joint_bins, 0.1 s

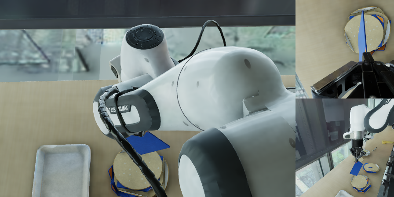R joints 9 24 11 -122 -6 148 -55, 544 201 206, 0 2 -100, -98 20 0, 2. Camera -10 190 1211, 53 0 -85, -1 -100 0

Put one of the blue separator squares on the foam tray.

132 132 128 135 127 125 132 0
